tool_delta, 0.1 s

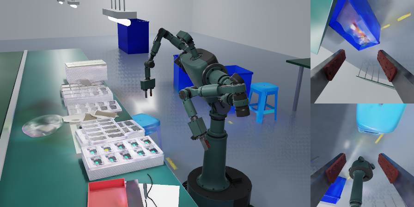R -58 828 2463, 4 100 -8, 62 4 78, 55. L 251 695 1290, 40 82 -41, 34 28 90, 53. Base. Head 0 46. Camera 871, 0 34 94, 100 0 0

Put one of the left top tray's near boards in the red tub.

R500500500500500500499 L500500500500500500501 B510502496
